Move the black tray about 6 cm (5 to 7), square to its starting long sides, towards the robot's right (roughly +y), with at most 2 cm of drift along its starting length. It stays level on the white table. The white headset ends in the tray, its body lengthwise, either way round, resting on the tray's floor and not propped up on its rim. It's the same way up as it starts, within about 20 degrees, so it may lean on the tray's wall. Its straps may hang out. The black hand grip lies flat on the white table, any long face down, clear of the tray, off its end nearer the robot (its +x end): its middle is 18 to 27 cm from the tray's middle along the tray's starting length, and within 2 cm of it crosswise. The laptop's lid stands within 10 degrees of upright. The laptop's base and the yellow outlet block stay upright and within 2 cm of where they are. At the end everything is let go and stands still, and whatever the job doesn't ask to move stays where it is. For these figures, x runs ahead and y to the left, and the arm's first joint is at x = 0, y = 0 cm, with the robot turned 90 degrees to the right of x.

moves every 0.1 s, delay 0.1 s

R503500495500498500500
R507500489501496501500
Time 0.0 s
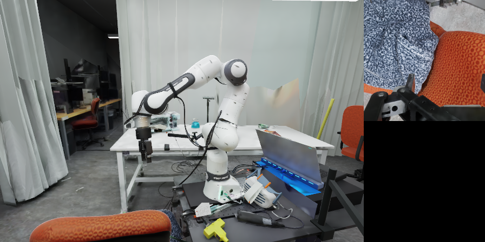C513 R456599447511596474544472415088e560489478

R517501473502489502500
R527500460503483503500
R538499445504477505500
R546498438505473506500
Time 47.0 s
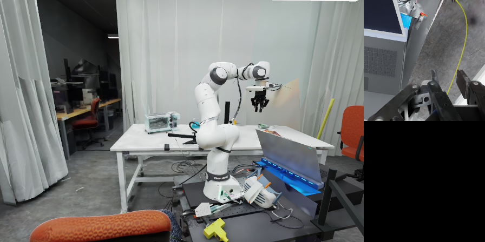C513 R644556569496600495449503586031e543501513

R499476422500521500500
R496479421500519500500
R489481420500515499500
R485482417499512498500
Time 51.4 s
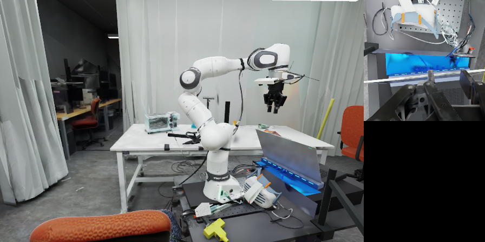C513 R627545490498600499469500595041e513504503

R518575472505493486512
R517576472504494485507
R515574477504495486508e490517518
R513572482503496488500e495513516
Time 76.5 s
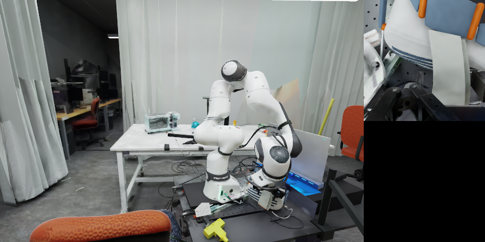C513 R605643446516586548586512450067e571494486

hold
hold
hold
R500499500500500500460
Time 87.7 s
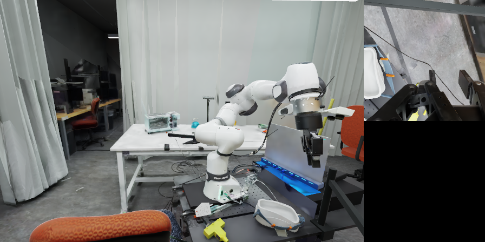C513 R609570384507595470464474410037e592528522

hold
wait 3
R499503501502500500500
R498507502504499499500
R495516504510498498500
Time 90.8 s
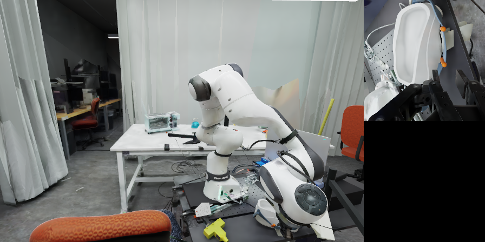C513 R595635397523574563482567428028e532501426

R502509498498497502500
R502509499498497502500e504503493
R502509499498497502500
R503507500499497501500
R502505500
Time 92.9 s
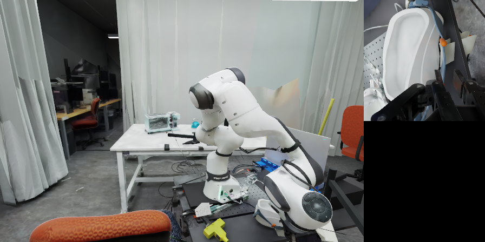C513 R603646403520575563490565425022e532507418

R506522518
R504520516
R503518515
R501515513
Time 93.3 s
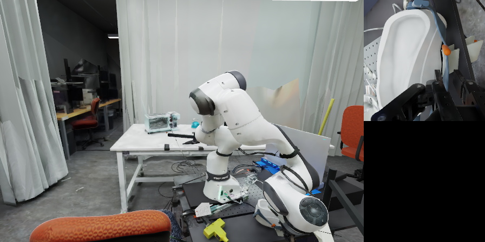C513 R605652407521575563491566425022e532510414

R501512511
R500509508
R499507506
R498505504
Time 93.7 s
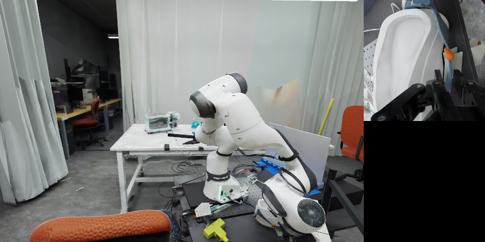C513 R606655410521574564491566426022e532512412

R497504503
R497503503
R497503503
R498502503
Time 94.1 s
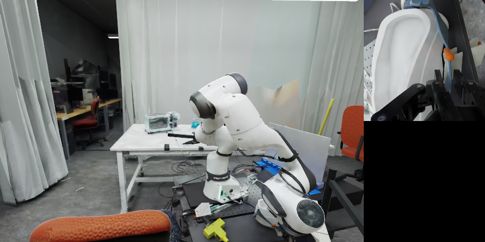C513 R606655410521574563491566425022e532513411

R498501502
hold
R498500500
R498499499
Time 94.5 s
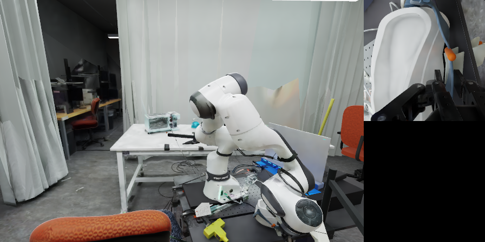C513 R606656411521575563491566425022e532513411

R498499499
R498499499
R498499499
R498499499
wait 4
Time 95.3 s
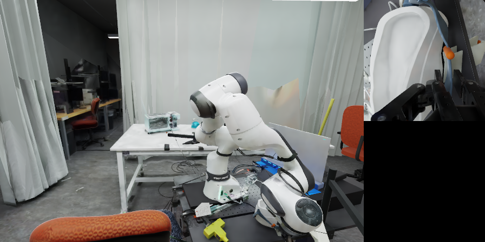C513 R606656411521575563490565425022e532512412

hold
hold
hold
R501500500500500500479
R501500500500500500479
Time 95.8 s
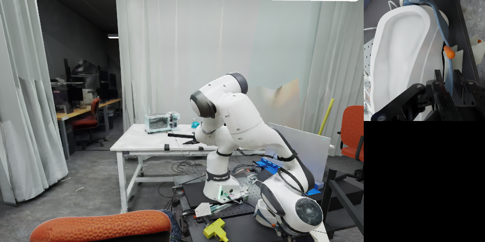C513 R606656411520575563490565425020e533512412

R501500500500500500482
R500500500500500500492
hold
hold
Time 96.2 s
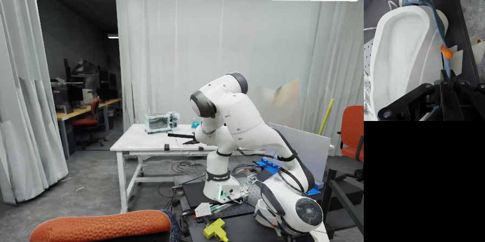C513 R606656411520575563490565425005e533512412

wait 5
R500499499
R500499498
R500497495
R499496493
R499494489
R498493485
R498491483
R498490482
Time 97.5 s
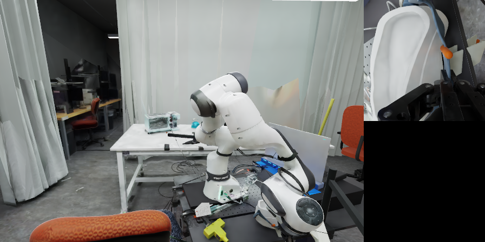C513 R605656409520576562490564424005e533512412

R498489483
R498489483
R498489484
R498489485
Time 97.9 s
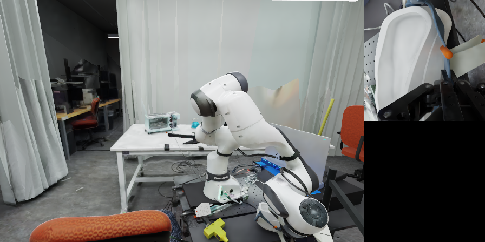C513 R605654405520576561489564424004e533511413

R498491488
R498492490
R499493493
R499493495
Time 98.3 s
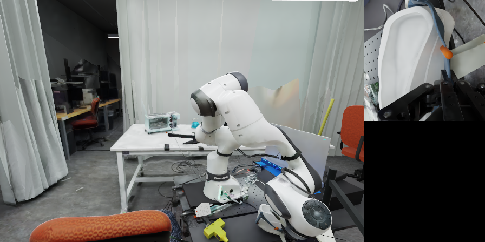C513 R605653403520576561489564424004e533511413

R499494496
R499494496
R500494496
R500496497
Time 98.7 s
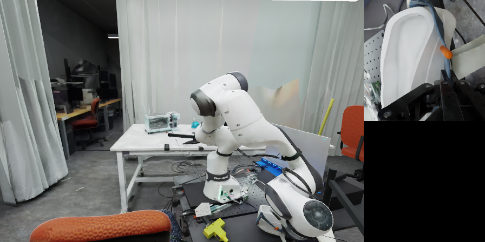C513 R604652402520576562489564424004e533511413

R501497499
R502498501
R503499502
R503500502
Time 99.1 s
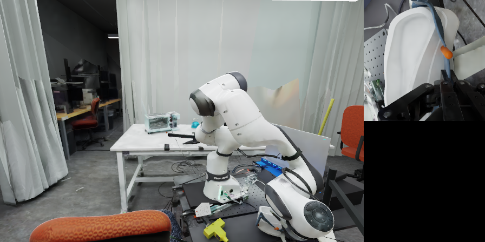C513 R604651401520576562490565425004e532511413

R503501501
R502501501
R502501501
R502501501
R502501501
R502501501
R501499501
R501497501
R499491501
R497485502
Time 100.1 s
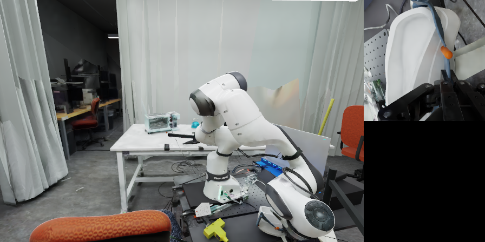C513 R604651401520576562491565424004e532511413

R493476503
R489469503
R485460505
R483455506499498502496
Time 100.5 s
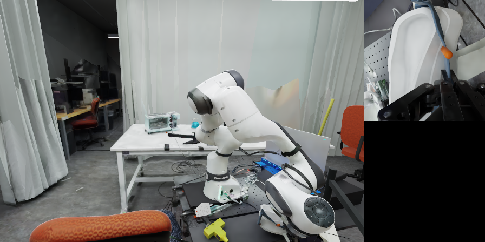C513 R604644401523574563492566425004e531507418

R484449507496494503496
R486446507494491503496
R489443508491486504496e577451585
R491441508489482505496e605457602
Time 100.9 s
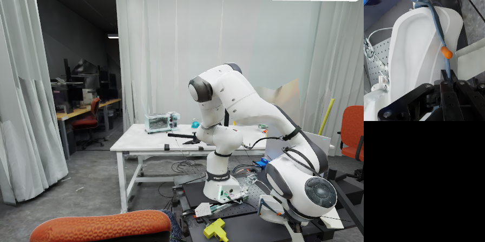C513 R603630401522575562498564423004e535500429

R492440507486480506496
R493437503484478507496
R497434503482478506496
R500432505481478505496
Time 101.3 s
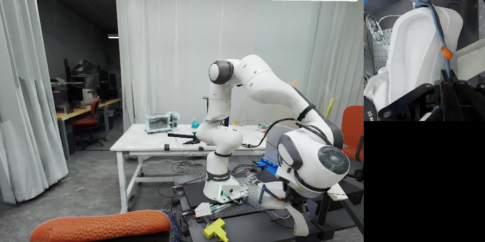C513 R603614403510580560514558420004e558491453

R505431512483478502496
R509431518484479499496
R514432527486479497496
R518433534487479495496
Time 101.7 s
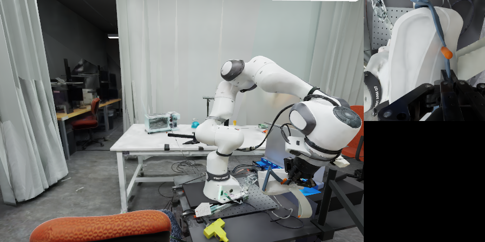C513 R606597408496587548533547418004e574494481

R522434542488479494496
R525435549489479494496
R528436554490479493496
R529437557490478492496
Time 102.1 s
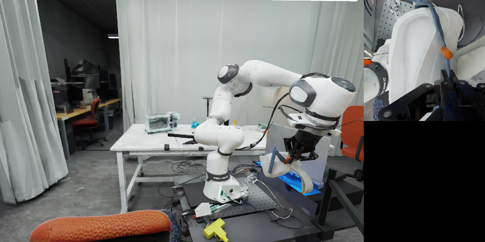C513 R612580420490592539553538424004e573500502

R530437557490478492496
R530437557491478491496
R530437558491479491496
R530436558492479491496
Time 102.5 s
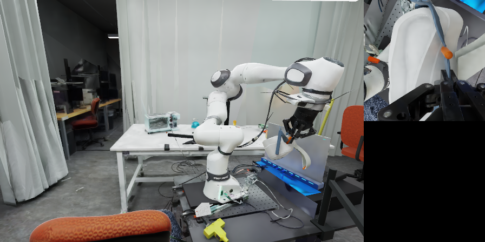C513 R621565438487595529572529436004e566507516

R529436558492478491496
R529436558493478491496
R528436560494478491496
R527437561495478490496
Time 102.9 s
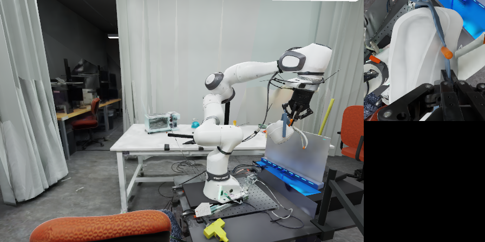C513 R630550456488598519586519453004e558510523

R525438563496477490496
R523439564497477490496
R521440566497477490496
R520441568498477490496
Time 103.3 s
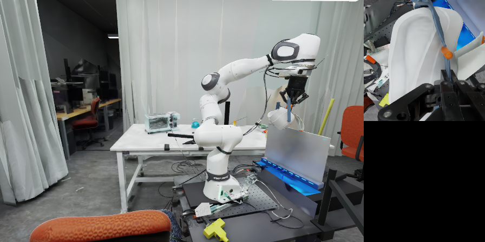C513 R638536475492599512596511474004e552511525

R518443570499476490496
R517445572500475491496
R516446574501475491496
R515447575502475491496
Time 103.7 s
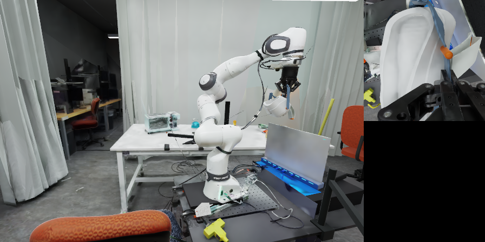C513 R643522499499600507600500501004e548510525

R513447576503474491496
R511447576504474491496
R509448577504474492496
R508448578505474492496
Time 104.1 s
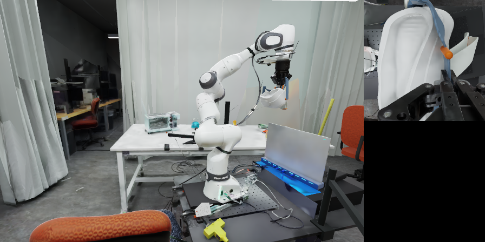C513 R647514519505600508597493523004e547508522

R505452578505474492496
R502455577506474491496
R499461576506475491496
R498466576507475490496
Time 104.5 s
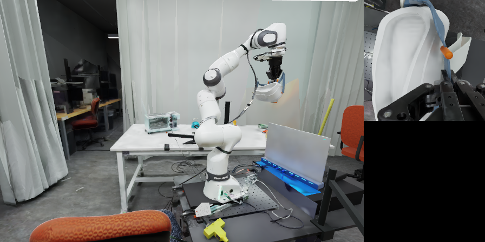C513 R648505545509599512586486549004e550505518

R494474575508475490496
R490480575508476491496
R484489574509476491496
R481495574509477491496
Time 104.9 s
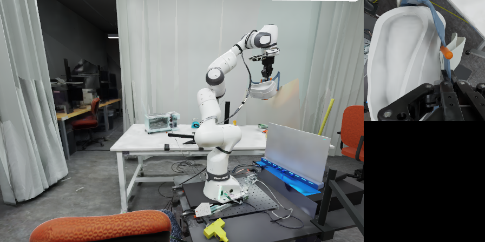C513 R647503564511598519572479566004e550504517

R476504574510477492496
R474512573510478492496
R471522571511479493496
R470529569511480493496
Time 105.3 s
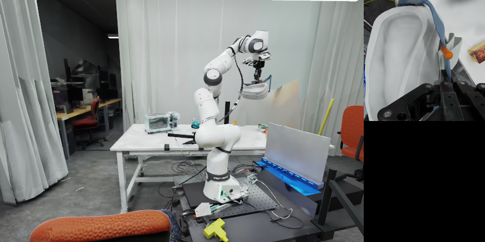C513 R639507586511595529553470579004e545506519

R469533568511480492496
R469535567511480492496
R469535566511481492496
R469533565512481492496
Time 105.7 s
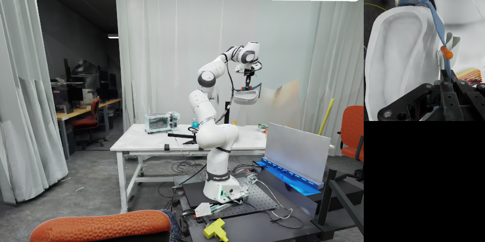C513 R629519607507592539533461586004e535510522

R470533563512482493496
R470532562512482493496
R470533559513483493496
R471533557513485493496
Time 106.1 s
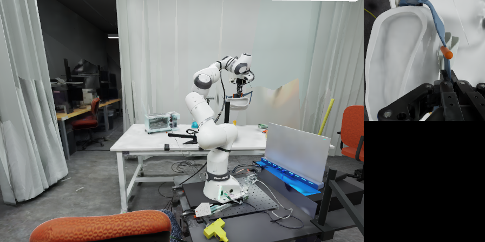C513 R618533626501588548513453587004e528514525

R471536553513487493496
R472537550514488493496
R473540546514489494496
R474542543514491494496
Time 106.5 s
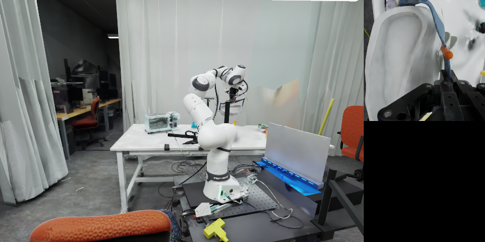C513 R607551644495582558495442581004e522519527

R475544539515493494496
R476545536515494494496
R477547532515496494496
R479548528515498495496
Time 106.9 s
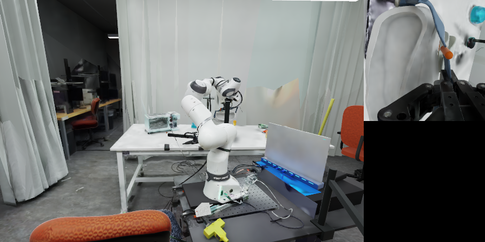C513 R597569657491574566487433573004e517525530

R482545524514499495496
R484541520514500495496e481522505
R488533516512501496496e483521504
R491526514511501496496
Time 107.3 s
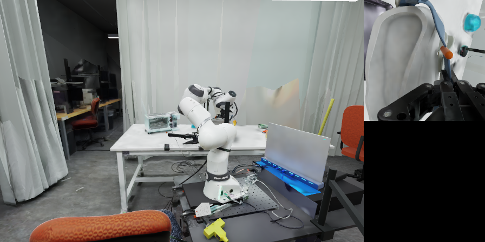C513 R589588664489566574484425564004e513531532

R495517512510502495496
R497510510509502496496
R500502507507502496496
R502496505506502496496
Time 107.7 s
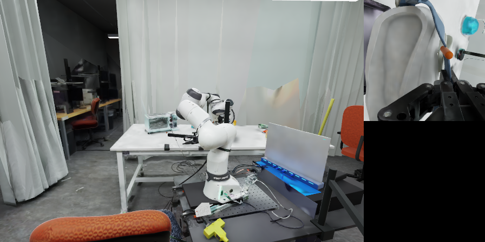C513 R586598667489562578483422560004e511536533

R505490503505502497496
R506486502505502497496
R506484502504502497496
R506484501504503497496
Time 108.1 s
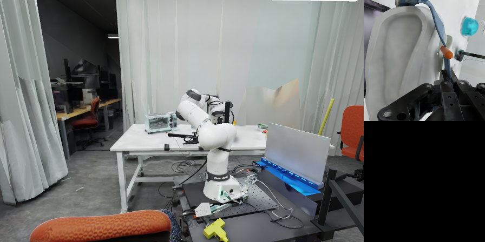C513 R585599667489561578483421559004e510538534

R506484501504503497496
R506484501504503497496
R504486501503502498496
R501489500
